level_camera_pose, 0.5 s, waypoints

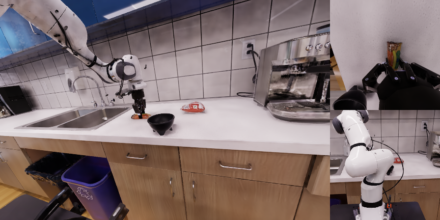R -177 228 678, -1 100 0, 22 0 98, 42. Camera 245, -4 30 95, 99 13 0
R456557420499600500522500598042

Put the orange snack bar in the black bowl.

R457554420500600500521500598003
